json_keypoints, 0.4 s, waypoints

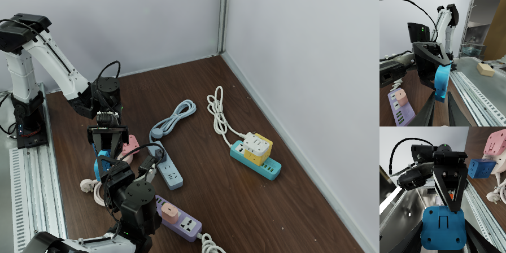R 182 -22 205, -31 95 -1, -2 -2 -100, 65. L 191 13 189, -29 -96 -4, -96 29 7, 23. Camera 185 -572 896, 24 64 -73, 94 -35 0
{"right": {"points": [219.6, -135.9, 206.5, 182.8, -21.2, 247.5, 181.1, -22.7, 162.9]}, "left": {"points": [225.4, 127.8, 193.6, 169.9, 19.3, 190.3, 211.4, 6.9, 187.1]}}

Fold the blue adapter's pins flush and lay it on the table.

{"right": {"points": [219.9, -136.4, 206.7, 183.9, -21.6, 226.8, 182.9, -22.5, 183.2]}, "left": {"points": [225.2, 125.7, 202.3, 174.2, 15.3, 200.9, 212.4, 4.8, 200.0]}}
